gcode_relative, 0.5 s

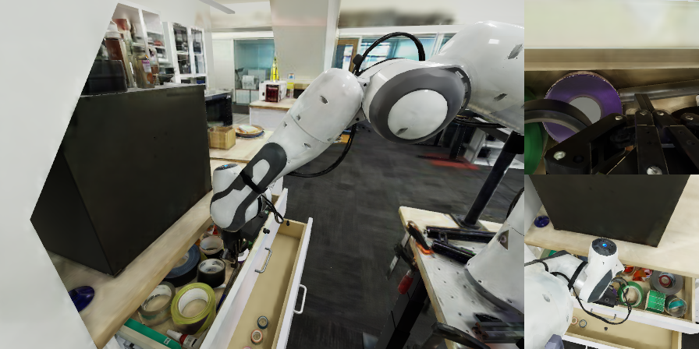R 655 16 -128, -9 12 -99, 2 99 12, 0. Camera 420 471 469, 27 -85 -45, -95 -32 3

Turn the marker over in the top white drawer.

G91 G1 X4.8 Y0.0 Z9.5 A0.2 B-0.2 C-0.1 S0.0
